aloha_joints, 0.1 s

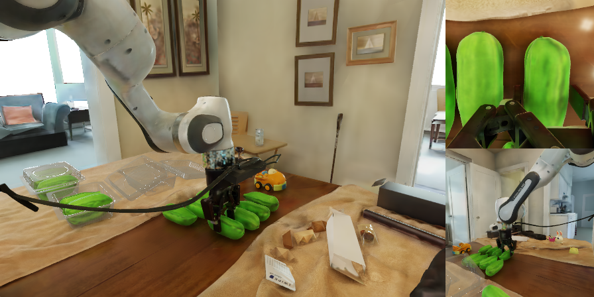R joints 10 38 -3 -102 -7 139 -87, 657 68 30, 2 -10 -99, -98 -18 0, 58. Camera 201 -448 435, 64 72 -27, 75 -66 -2
[0.166, 0.670, -0.044, -1.774, -0.125, 2.433, -1.513, 0.65]

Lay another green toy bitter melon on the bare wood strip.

[0.168, 0.666, -0.046, -1.775, -0.126, 2.431, -1.509, 0.66]
